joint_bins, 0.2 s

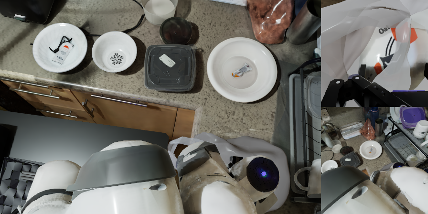R joints 1 18 15 -150 -20 167 35, 148 -391 24, 0 1 -100, 100 -1 0, 88. Camera 66 -196 1036, 28 3 -96, 12 -99 0

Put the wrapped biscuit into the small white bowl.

131 131 125 128 125 131 131 255
